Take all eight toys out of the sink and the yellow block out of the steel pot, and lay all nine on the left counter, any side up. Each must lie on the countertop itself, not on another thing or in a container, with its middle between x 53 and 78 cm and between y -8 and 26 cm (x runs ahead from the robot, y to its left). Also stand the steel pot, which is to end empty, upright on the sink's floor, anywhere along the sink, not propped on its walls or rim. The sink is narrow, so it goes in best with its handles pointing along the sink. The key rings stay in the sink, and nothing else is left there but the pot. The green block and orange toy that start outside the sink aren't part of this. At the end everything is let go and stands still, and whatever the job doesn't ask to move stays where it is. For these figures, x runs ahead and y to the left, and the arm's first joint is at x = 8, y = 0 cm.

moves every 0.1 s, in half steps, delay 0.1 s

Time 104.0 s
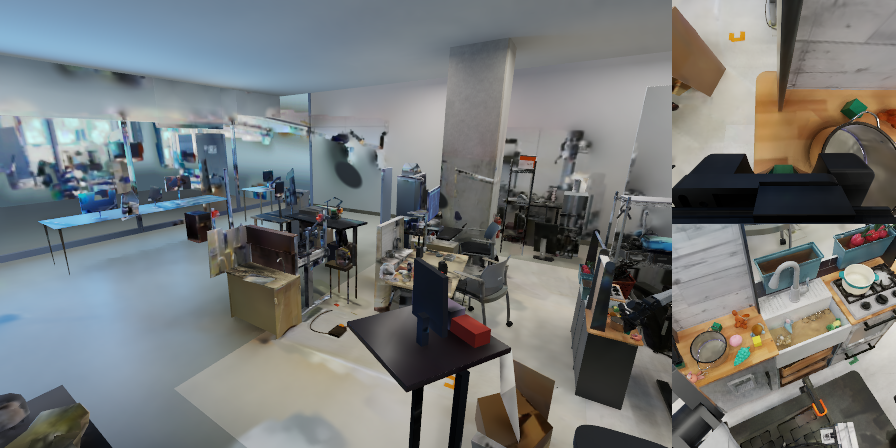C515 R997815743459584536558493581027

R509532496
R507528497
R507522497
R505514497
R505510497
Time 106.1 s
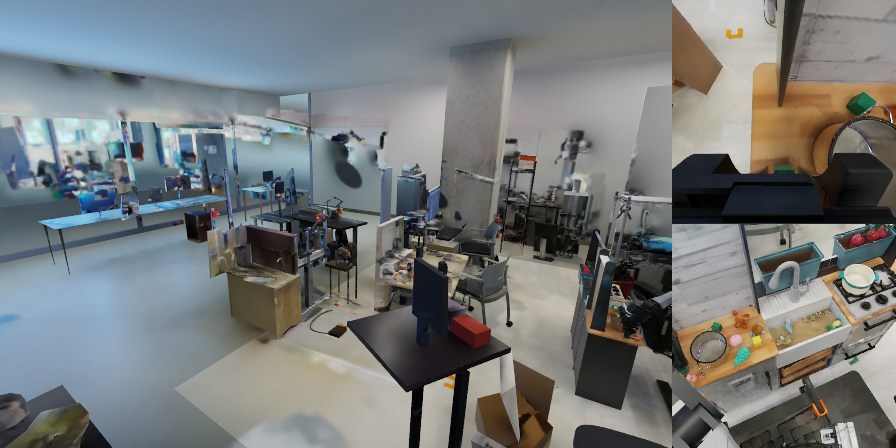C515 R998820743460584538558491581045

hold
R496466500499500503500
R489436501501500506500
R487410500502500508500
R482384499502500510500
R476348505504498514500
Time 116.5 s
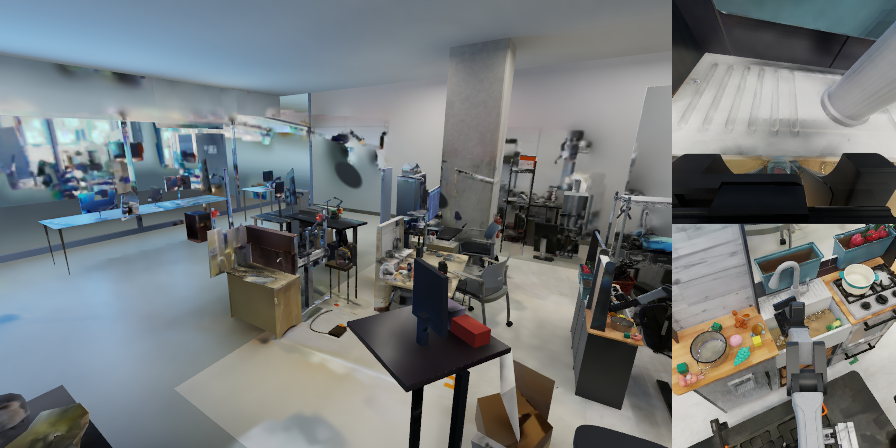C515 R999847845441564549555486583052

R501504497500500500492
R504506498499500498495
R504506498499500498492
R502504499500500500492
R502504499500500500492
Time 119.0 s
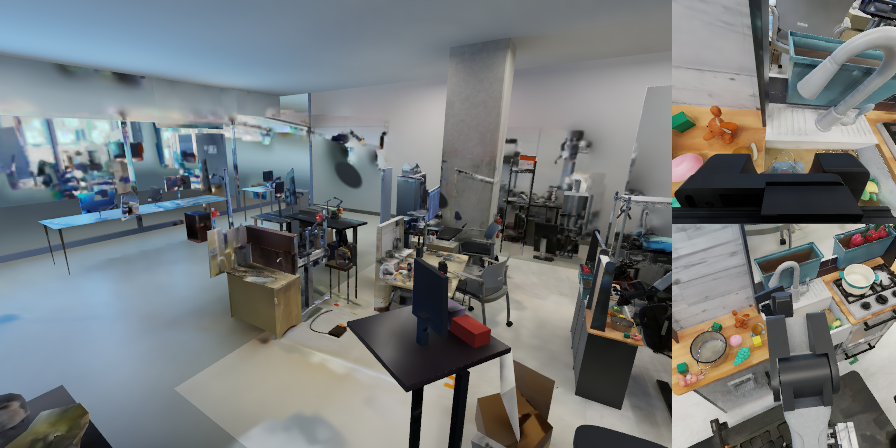C515 R999806820440560552556486582023

R462400436513512514500
R477416460509512511500
R478422462509512511500
R475424454510514513500
R472420444511514515500
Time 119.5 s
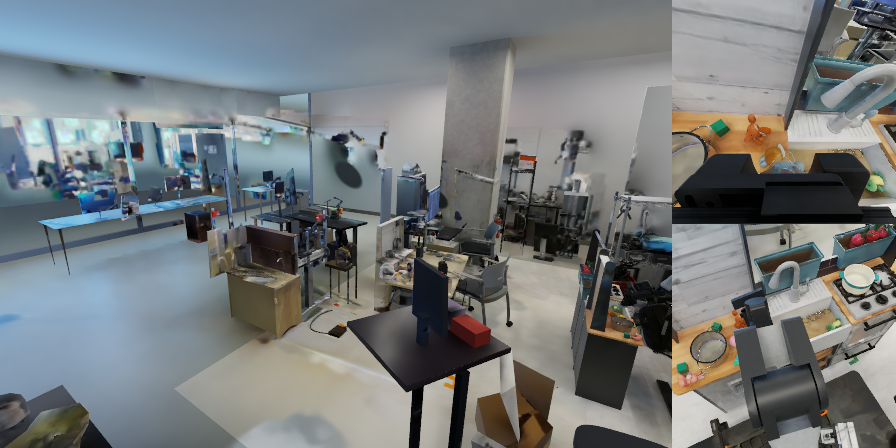C515 R999798805440557556559485579023

R470424454510510513500
R467422456508510514500
R466422454509512516500
R464422446509514516500
R469428457509512516500
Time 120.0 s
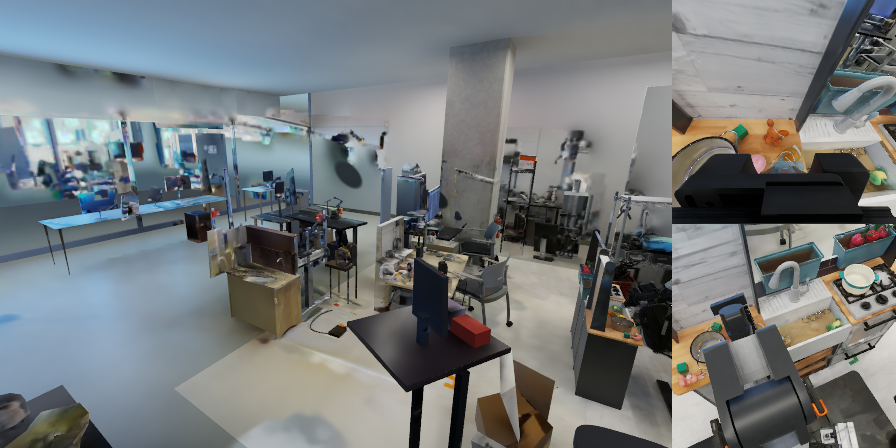C515 R999793794439553559561485577023

R464428455509512516500
R463428453509512516500
R458424451509514516500
R464428459509512516500
R456424461508512516500
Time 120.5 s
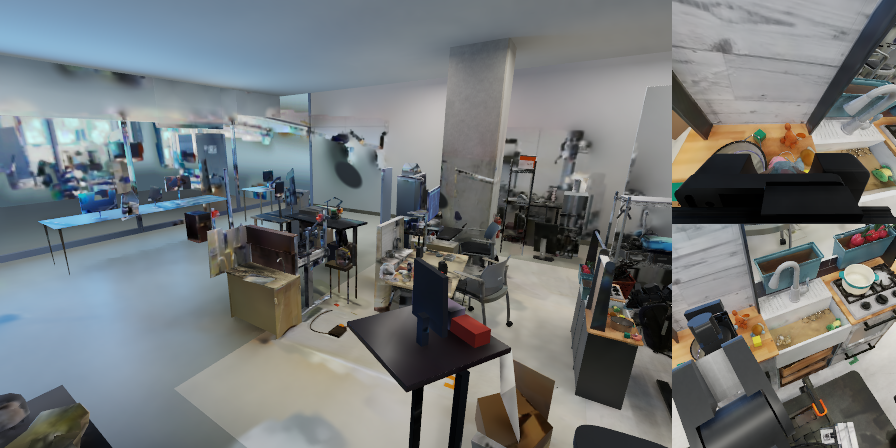C515 R999790781440550562564484575023

R446420463508512518500
R434412462509514520500
R439416468509510520500
R442430465508510518500
R444446464507512515500
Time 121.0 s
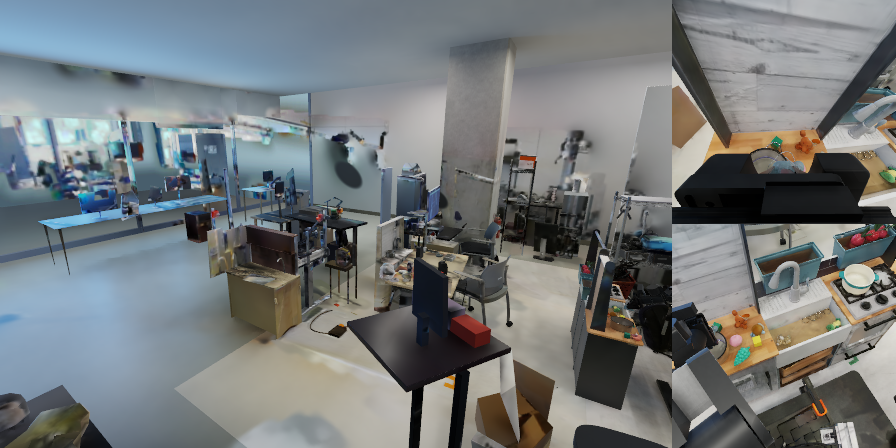C515 R999783770439545565566484573023

R436450461506512513500
R447464465505510511500
R446478463502508510500
R443488467502510508500
R432488463502510510500
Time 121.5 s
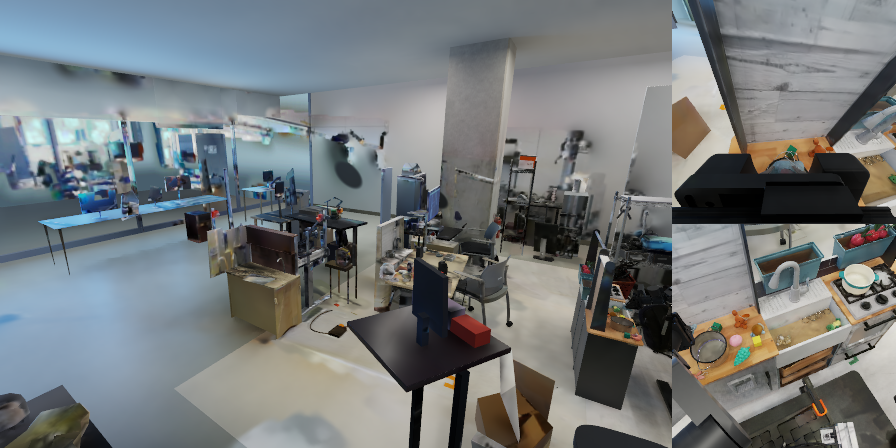C515 R999779763439541568569485571023

R447484467502508510500
R446496470502506508500
R443510476502506508500
R436526476501506506500
R456520481502504504500
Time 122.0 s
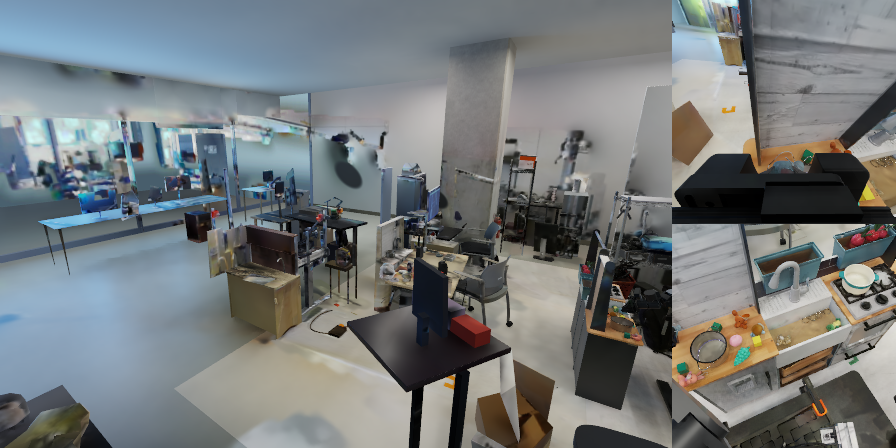C515 R994783756440539569571486569023

R466526483
R468530493503504505500
R465542496500504504500
R467552495
R472558495
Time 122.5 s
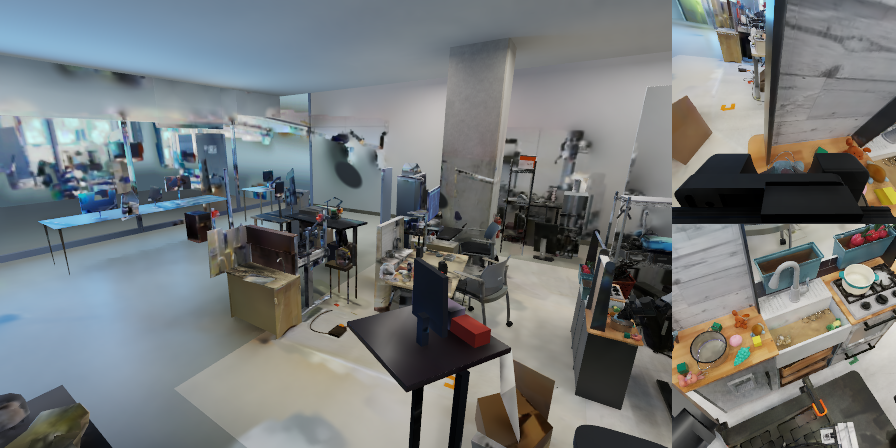C515 R987795754441540570571485569023

R473562495501502502500
R474560496
R477540497
R479528497
R475516498501502506500
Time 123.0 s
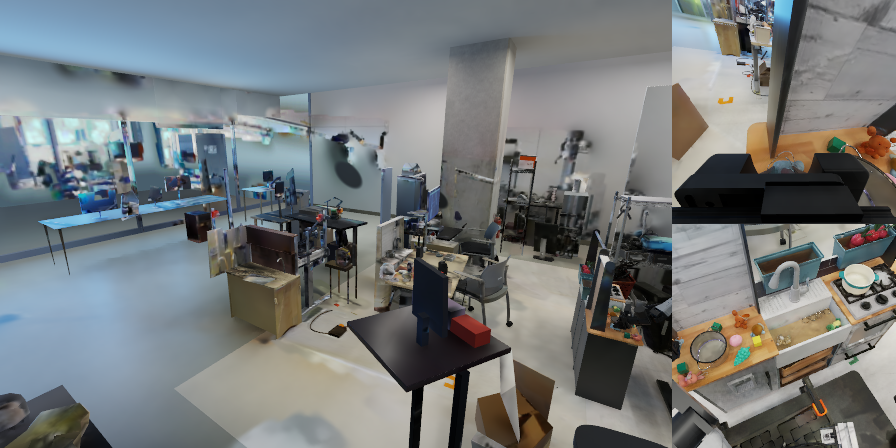C515 R985813754442542570571483569023

R475510498501502506500
R481504498
R486506498
R486504498
R486502498
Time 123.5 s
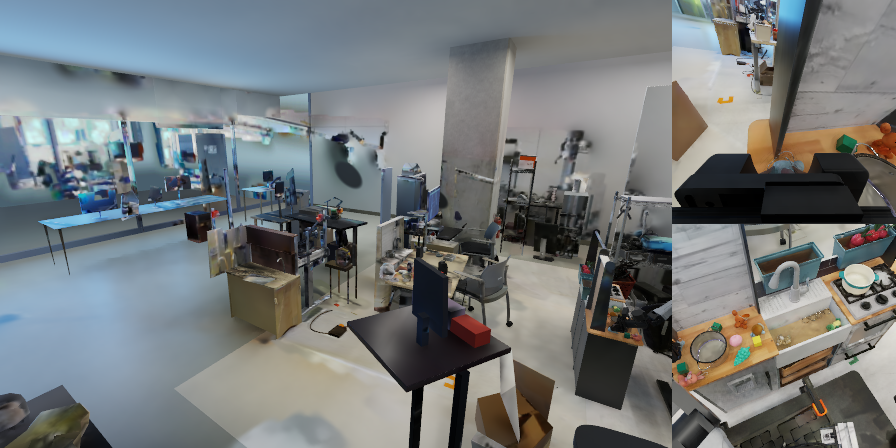C515 R982818754442541570571484569023

R486502498
R487500500
R487500500
R488498499
R490494498
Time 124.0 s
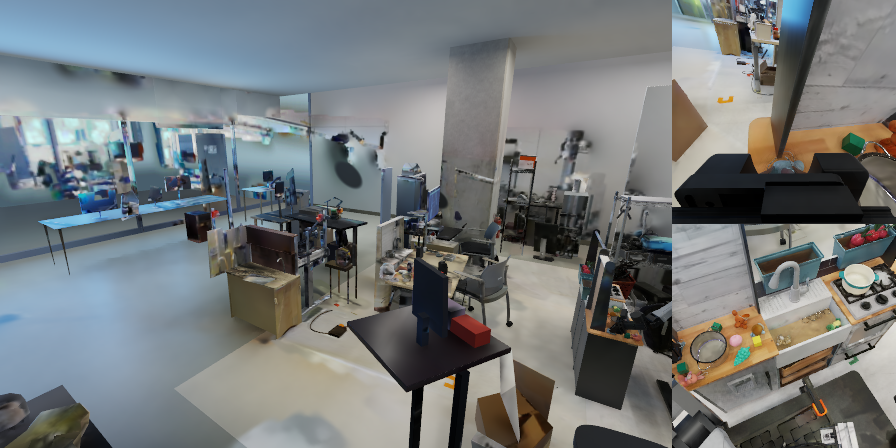C515 R981821754442541570571484569023

R495494498
R495492498
R495492498
R495492498
R495492498
R497494497
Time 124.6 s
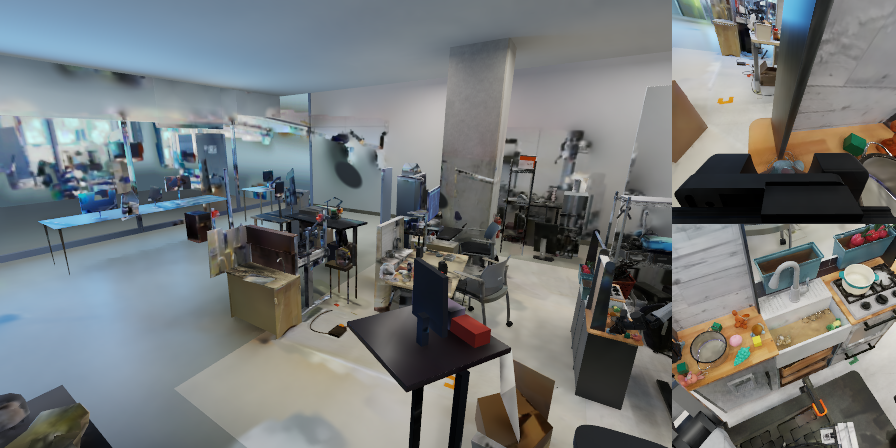C515 R980821754442541570571484568023

R497494497
R497496497
R497496497
hold
hold
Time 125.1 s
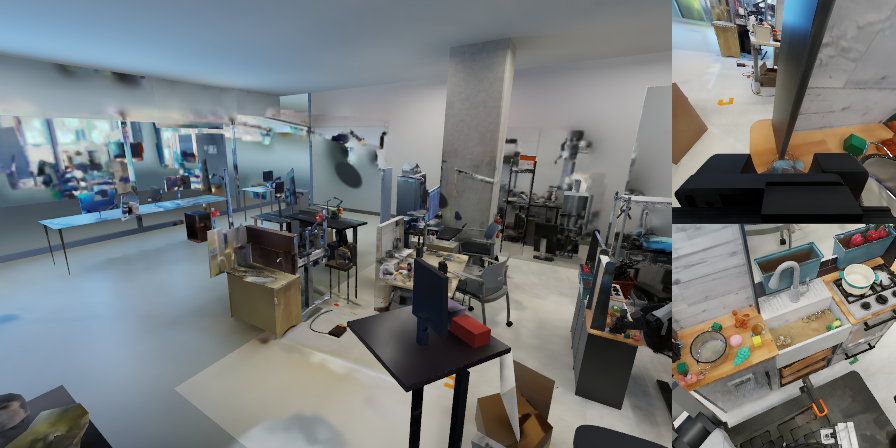C515 R980820754442540571572485568023

hold
hold
R500500500500500500523
R500500500500500500523
R500500500500500500513
hold
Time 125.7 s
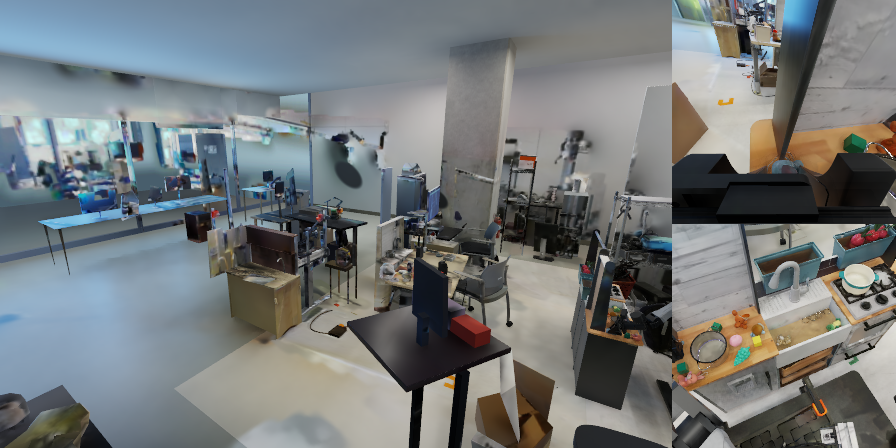C515 R980820754442540571572485568046

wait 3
R492464502502500504500
R485430500501500506500
R484406499501500506500
R484382499502500508500
R486344502501500511500
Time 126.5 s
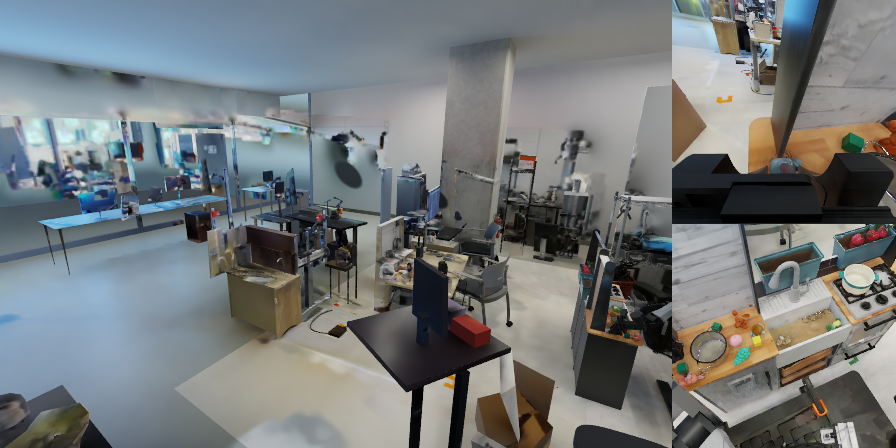C515 R981819754443542571571483568046

R484360503501500513500
R491350509501500513500
R529370531501500506500
R564384552
R571406564500502500500
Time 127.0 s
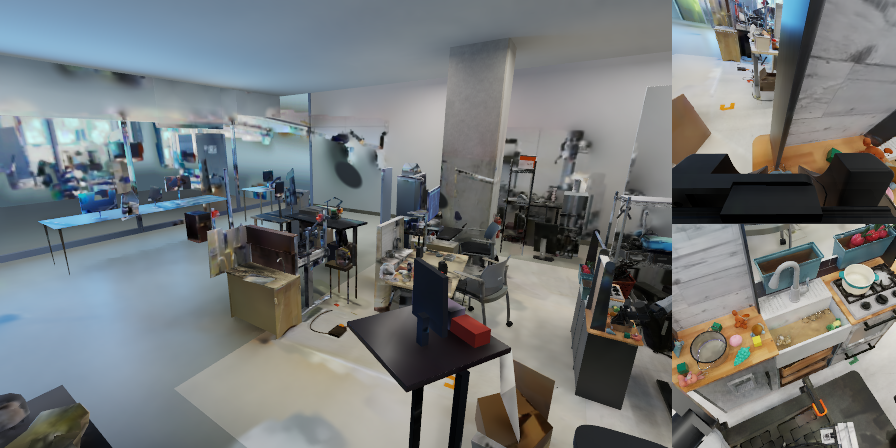C515 R982800754442540571572485568046

R571428578499504498500
R571446578498502496500
R552460551
R549464544499498498500
R550460545499498498500
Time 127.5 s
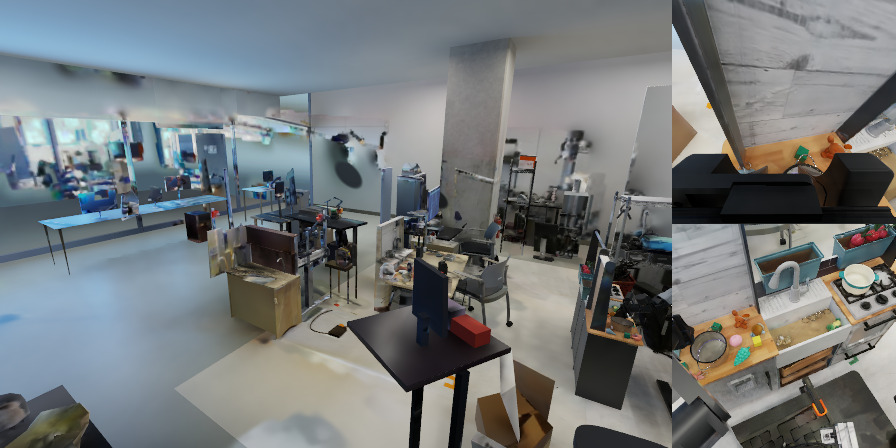C515 R997795766447543573575482564046

R560458554498498496500
R546452552
R547454555500500500500
R551460554499500498500
R562466558500500496500
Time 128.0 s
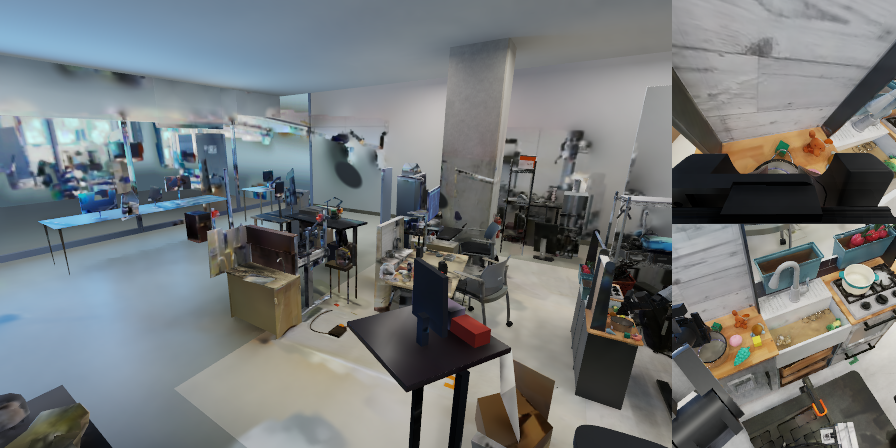C515 R999796775452547574575480563046

R549464548
R550466552501500497500
R553466553498500496500
R560468558497500495500
R548464551
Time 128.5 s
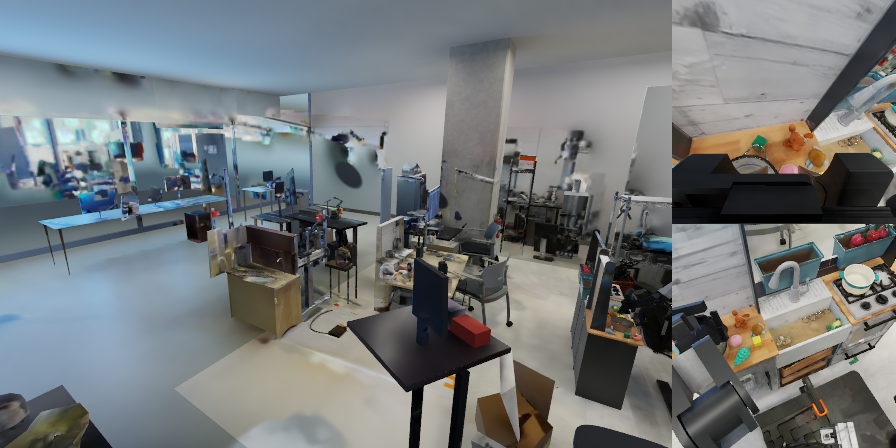C515 R999798784457551574576476560046

R553468553499500494500
R555472552498500492500
R563476557498500492500
R553474548499500494500
R554474550499500494500
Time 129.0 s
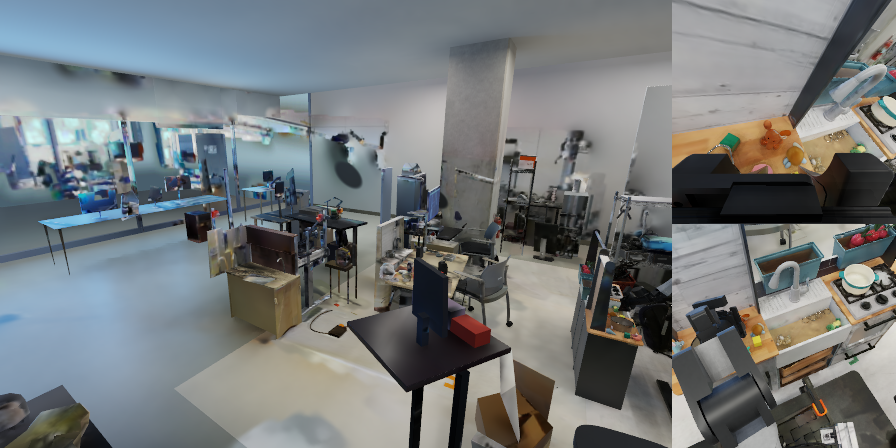C515 R999800795464555575577473557046

R553474553498500492500
R560478558498500490500
R550476552499500494500
R547476555502500495500
R550480556500500491500
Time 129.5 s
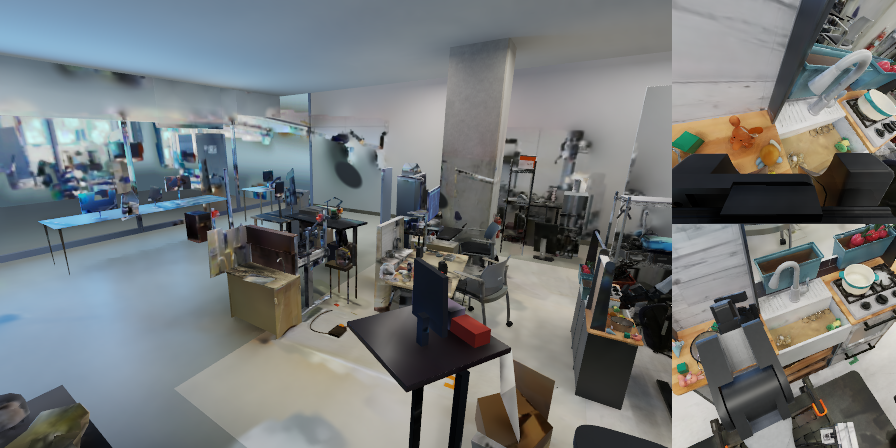C515 R999802805472559576578468554046

R555486563498500490500
R544484557499500494500
R540484563502500495500
R540494563498500492500
R549506568497500488500
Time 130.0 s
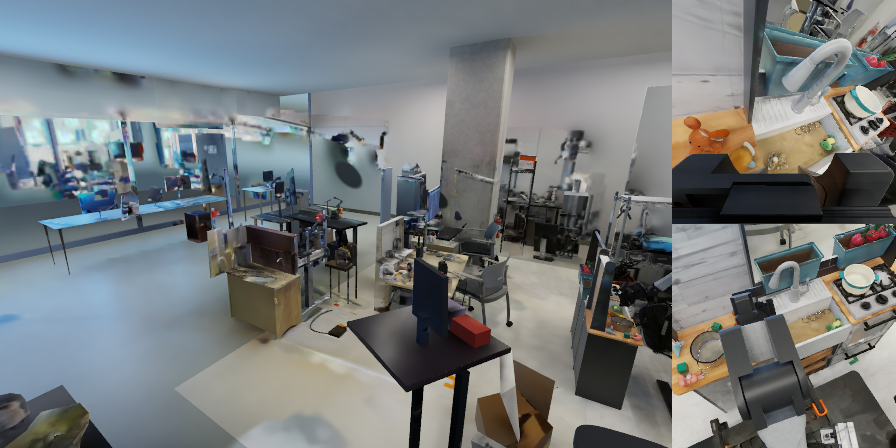C515 R999801817479561576578464551046

R545512554498500490500
R549518554497500488500
R550518556495500489500
R552518566495500489500
R546510558498500490500
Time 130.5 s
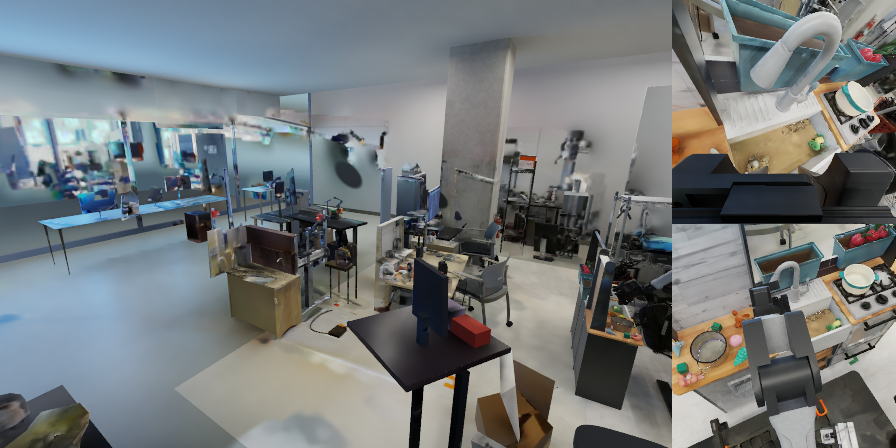C515 R999804827486564576578460548046

R547510560498500490500
R545514561498498490500
R549518568498498490500
R546514556496498491500
R548520551496498491500
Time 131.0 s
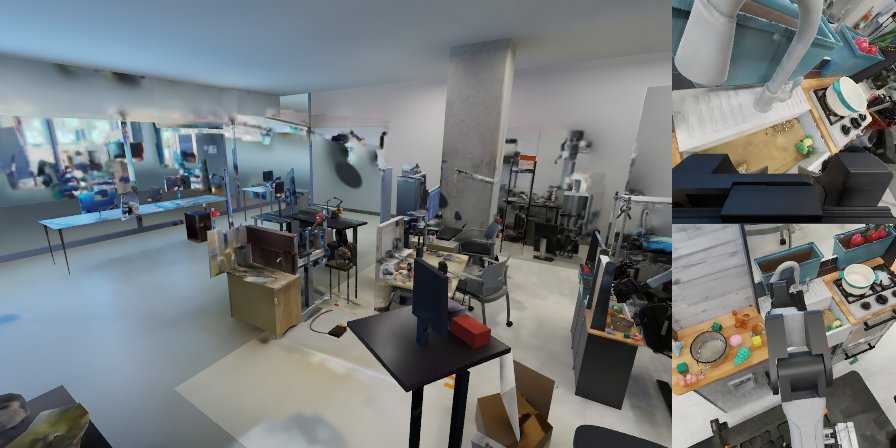C515 R999807839493566575577456546046

R542522549496498491500
R542528553494498492500
R549532554494498492500
R556536560494498492500
R556536560494498492500
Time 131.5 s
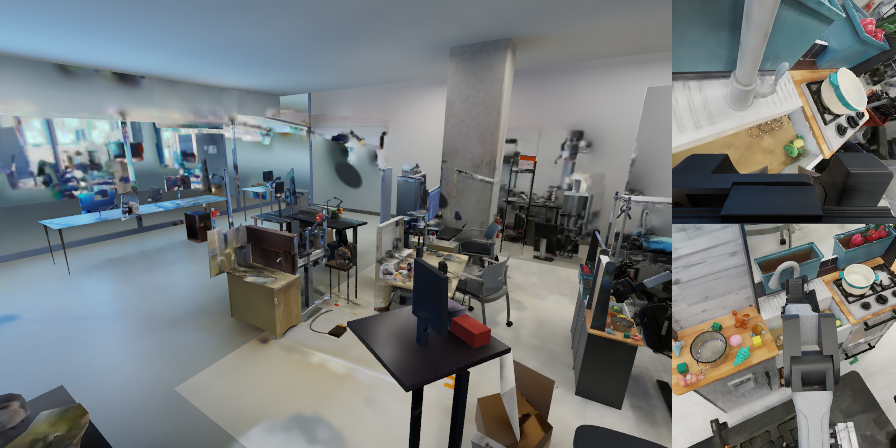C515 R999814850500568573575452545046

R549532554495498494500
R536522541497496495500
R527514534
R523512531499494498500
R522512529
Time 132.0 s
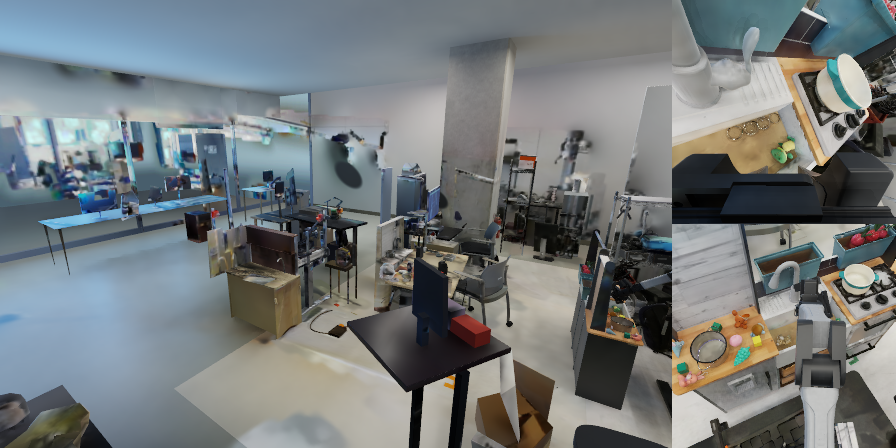C515 R999819858503569572574450545046

R525512526
R524512520
R520512515
R516514515
R515516513
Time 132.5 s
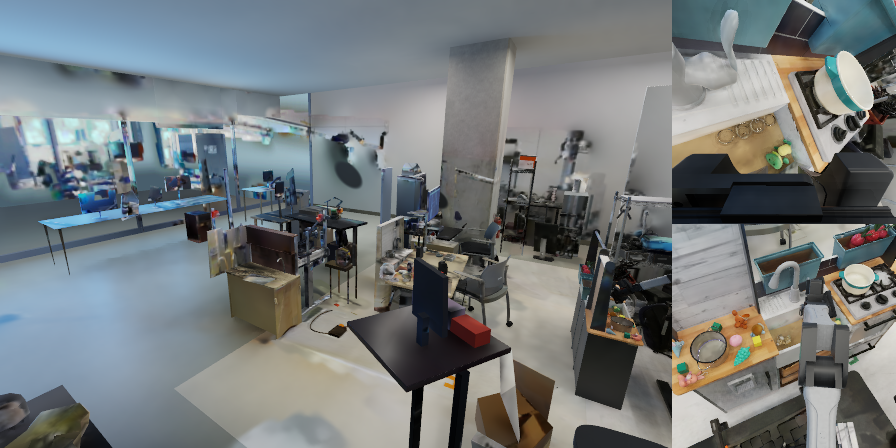C515 R999821861503569572574450545046

R517518512
R518516510
R515510509
R512504508
R510500508
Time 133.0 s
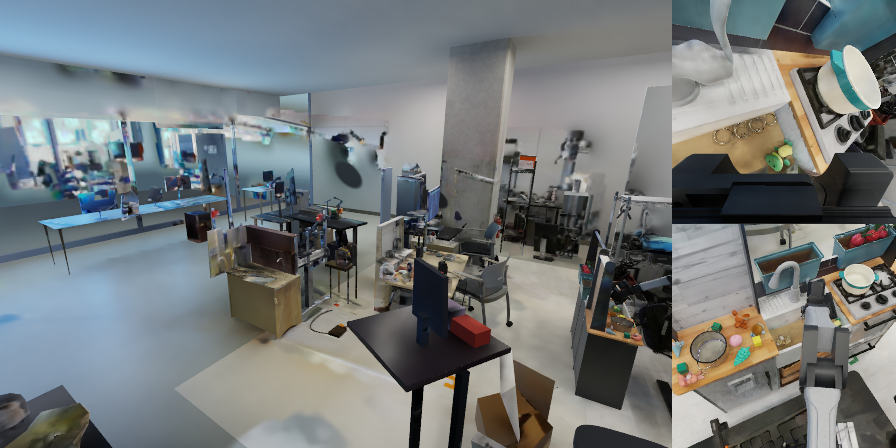C515 R999823862503569572574450545046

R510500508
R510500508
R511500506
R508502503
hold
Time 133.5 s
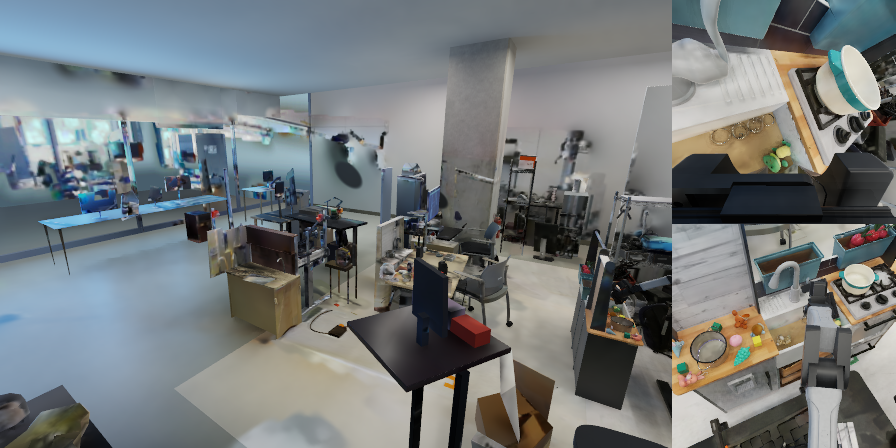C515 R999823863502570572574450546046

hold
R497502497
hold
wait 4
R504512505500500500495
R510522508501500502495
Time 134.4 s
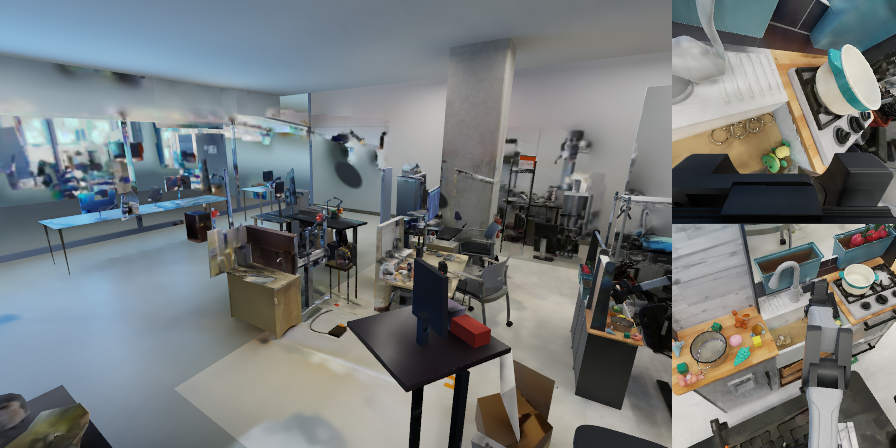C515 R999824863501570572573451547042

R516536515503498503492
R522542519506496504492
R522528519505496502492
R518524516503496503492
R512520517505496502492
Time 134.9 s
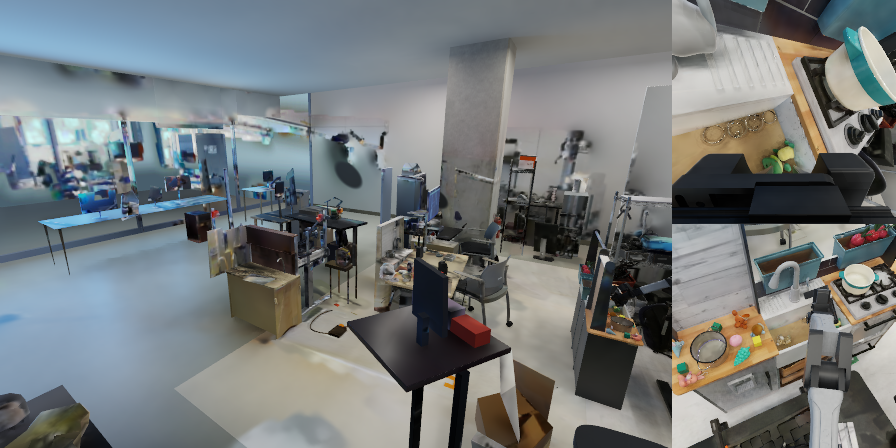C515 R999831864499569573573451547026

R505520515505496502492
R506520513503498503492
R508516514503500503492
R509510516503500503495
R508498518505502502495
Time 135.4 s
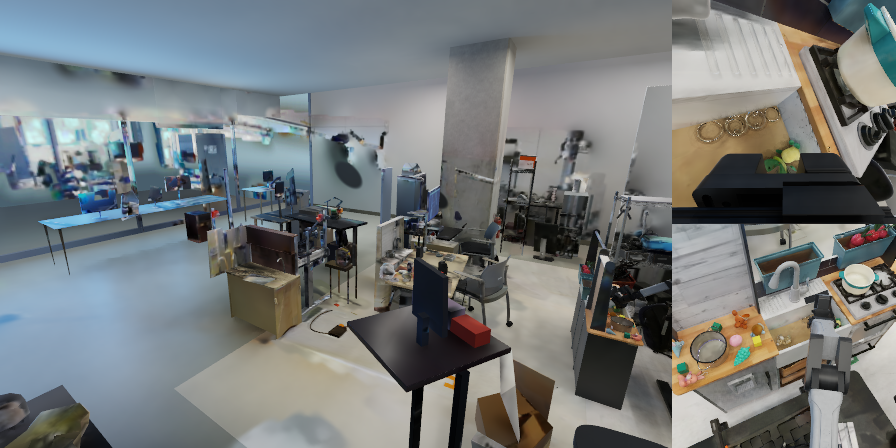C515 R999837865497568573573451549000

R508498516
R508502516
R508506514
R511508510
R512504508
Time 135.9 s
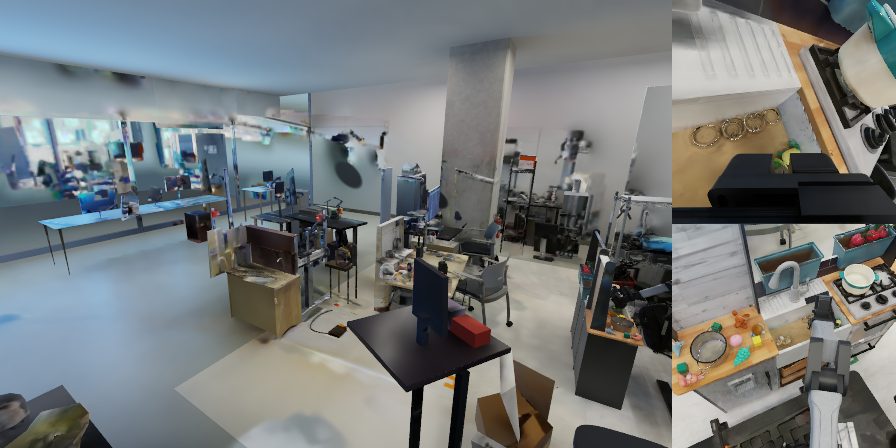C515 R999839866497567574573451548000

R512500508
R510500508
R510498508
R511500506
R511500504
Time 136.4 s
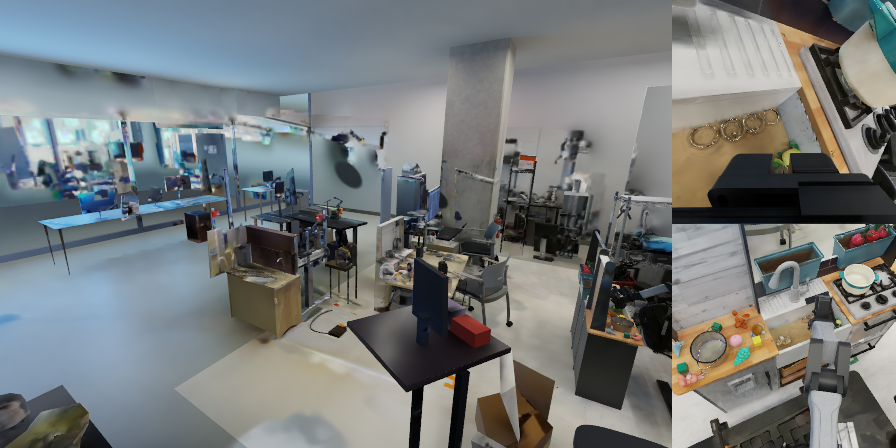C515 R999839867497567574573451547000

R508500503
R505500502
R505500502
hold
R496500495
R487502491
R479502483
R471502476
R463504468
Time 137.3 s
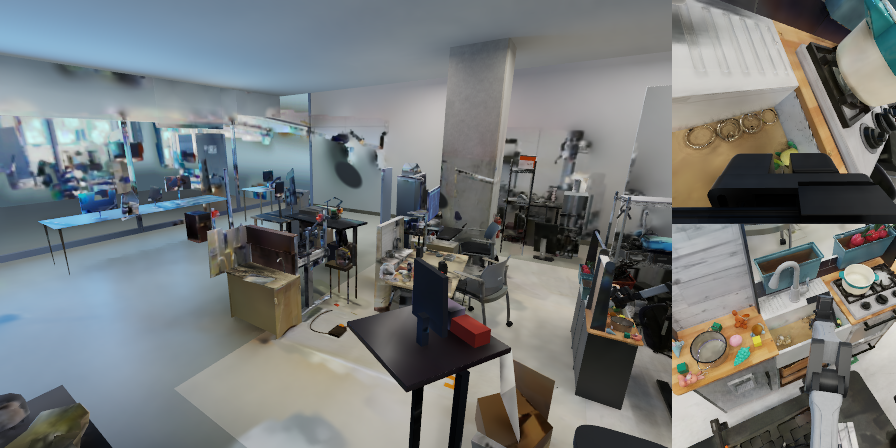C515 R999839867497566575573451547000

R460504461
R450502455
R444500451
R441494452
R443488458497500503496
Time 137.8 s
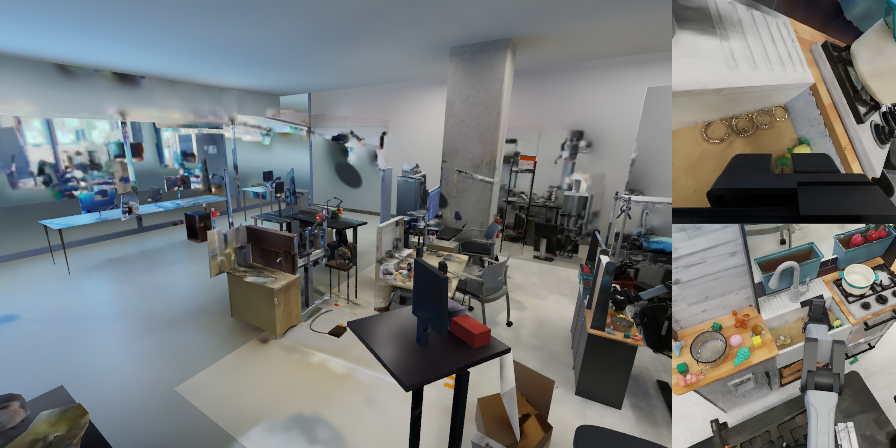C515 R999842862498566575572449547001

R448482462
R449476466
R454440477504504505500
R457404489508504507500
R463386482497502503506
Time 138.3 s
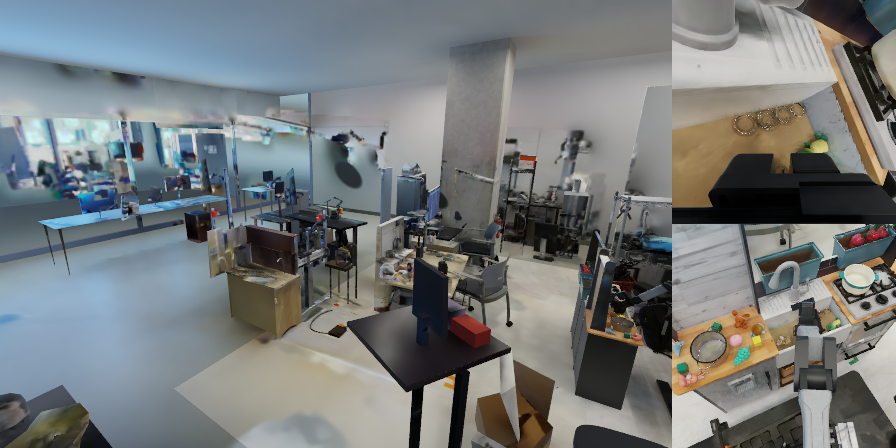C515 R999843855498569572571450550000

R465372476487500501500
R463382468477496497500
R457402460473494499500
R452426458474492501500
R449438466480492505500
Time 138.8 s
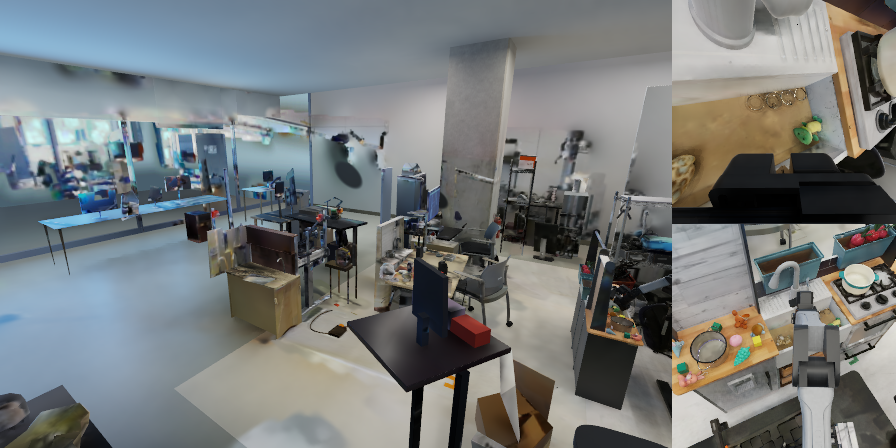C515 R999833845506583555566455561000

R446438479488492508500
R451444485493494508500
R456448490497496508500
R458454491502498508500
R462458489502498508500
